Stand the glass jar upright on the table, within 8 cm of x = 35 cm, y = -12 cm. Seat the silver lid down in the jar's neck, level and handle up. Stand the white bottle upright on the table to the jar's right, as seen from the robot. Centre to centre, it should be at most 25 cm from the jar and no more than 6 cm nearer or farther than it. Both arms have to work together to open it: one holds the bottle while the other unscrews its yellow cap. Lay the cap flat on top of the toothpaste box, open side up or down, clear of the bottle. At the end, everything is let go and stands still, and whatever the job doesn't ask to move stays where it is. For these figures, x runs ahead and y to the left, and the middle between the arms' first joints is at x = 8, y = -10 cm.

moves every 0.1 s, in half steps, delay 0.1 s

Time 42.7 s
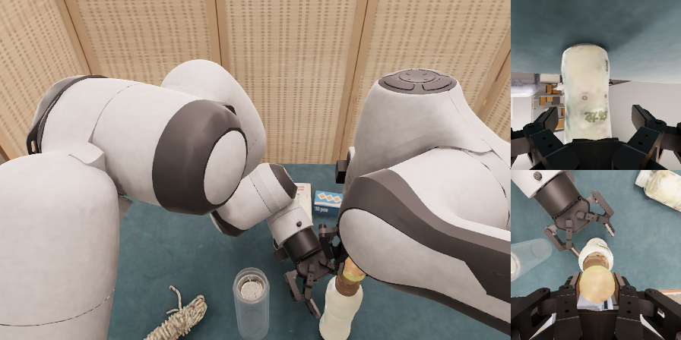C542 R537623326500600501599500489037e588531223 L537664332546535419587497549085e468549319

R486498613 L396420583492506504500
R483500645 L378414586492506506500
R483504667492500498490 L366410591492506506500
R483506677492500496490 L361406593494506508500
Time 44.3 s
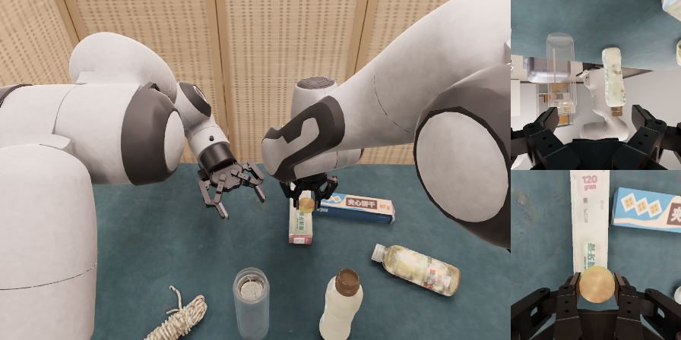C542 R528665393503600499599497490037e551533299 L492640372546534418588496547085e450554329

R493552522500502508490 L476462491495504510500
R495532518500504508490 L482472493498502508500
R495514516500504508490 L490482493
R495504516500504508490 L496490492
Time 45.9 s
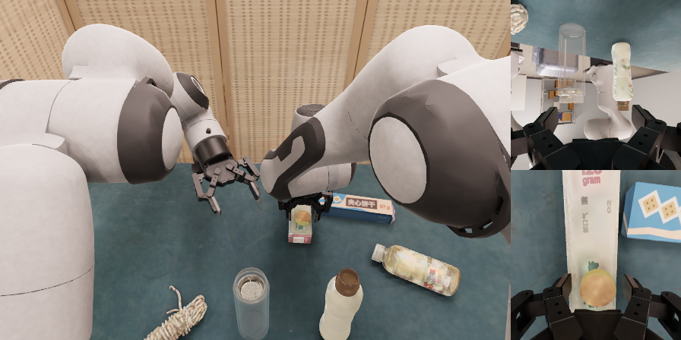C542 R527676395501600500599499489060e549539306 L489636371543535417589501546085e450552327

R500414502
R502382496
R505372488
R509374482
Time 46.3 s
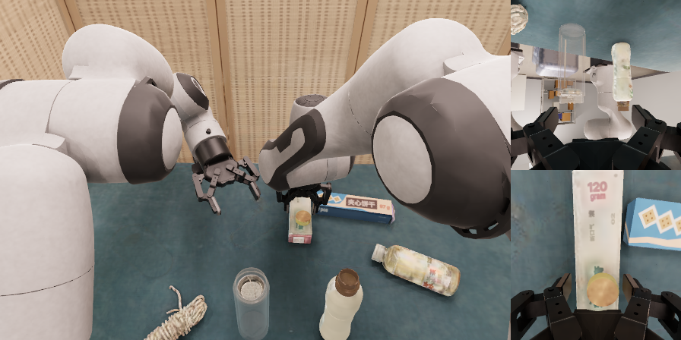C542 R526667398499600500599501489060e550537304 L489636371543535417589501546085e450552327

R513406475
R515438473
R517464473
R517476473
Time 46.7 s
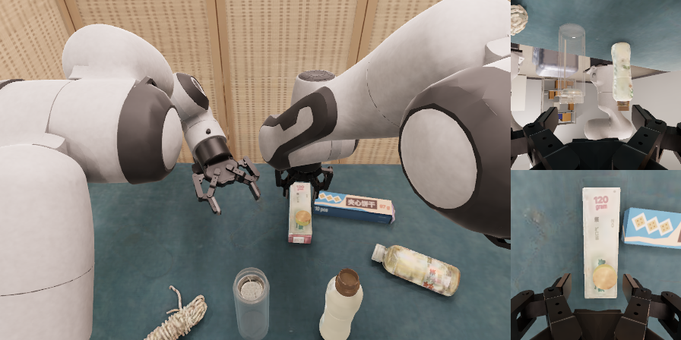C542 R525658399498600501599502489060e552534300 L489636371543535417589501546085e450552327

R517478473
R515478477
R511478479
R505482484
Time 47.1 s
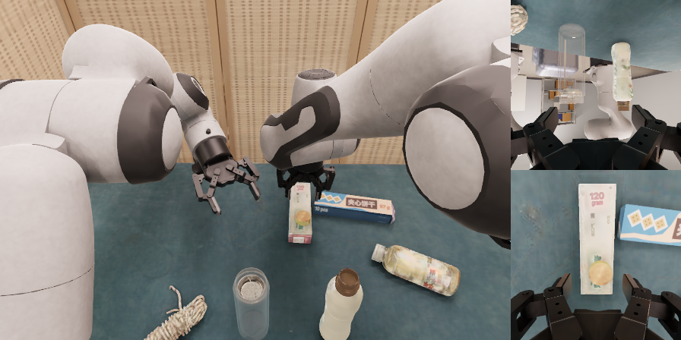C542 R527657397500600499599500489060e552533298 L489636371543535417589501546085e450552327

R503490490
R500498496
R498504500
R498508504
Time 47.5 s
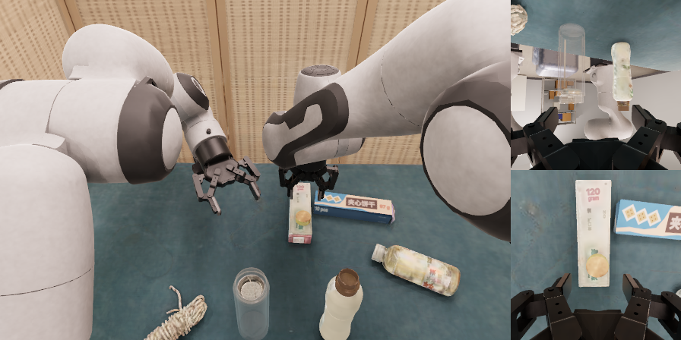C542 R528655394500600500599500489060e554531296 L489636371543534417589501546085e450552327

R498506506
R498506508
R498506508
R498506508
R498506508
R498506508
R498506508
R498504508
R498504508
R498502508
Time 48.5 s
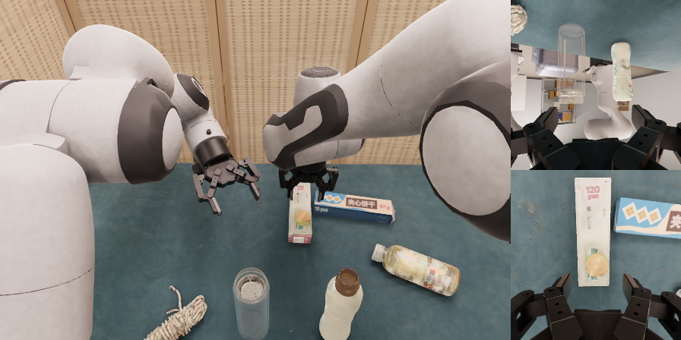C542 R528655394500600499599500489060e553531296 L489637371543534417589501546085e450552327

R498500508
R498498506
R498498504
hold
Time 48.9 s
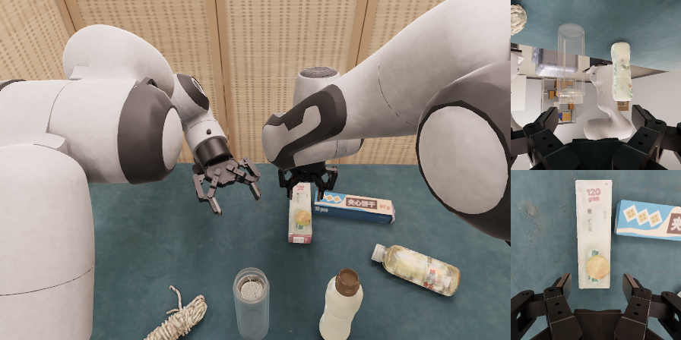C542 R527655395500600500599500489060e553532297 L489636371543534417589501546085e450552327

hold
hold
hold
hold
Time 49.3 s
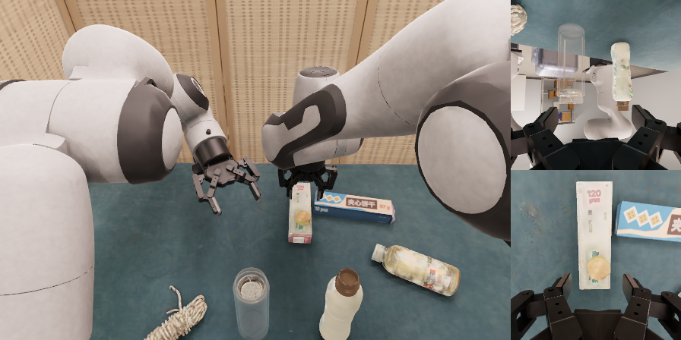C542 R527655396500600500599500489060e553532297 L489636371543534417589501546085e450552327

hold
hold
hold
hold
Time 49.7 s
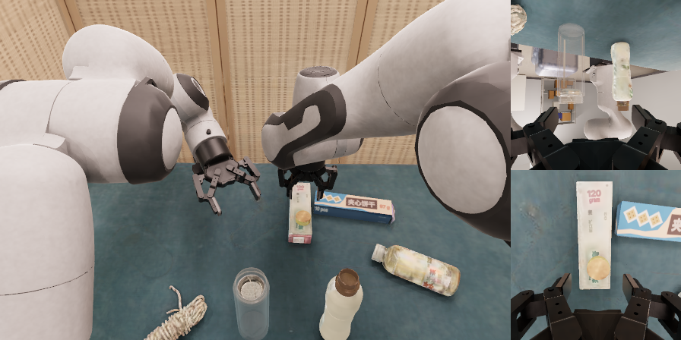C542 R527655396500600500599500489060e553532297 L489636371543534417589500546085e450552327

hold
hold
hold
hold
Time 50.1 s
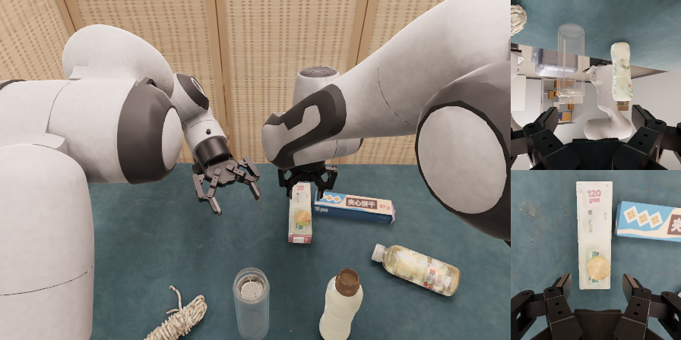C542 R527655396500600500599500489060e553532297 L489636371543534417589500546085e450552327

done
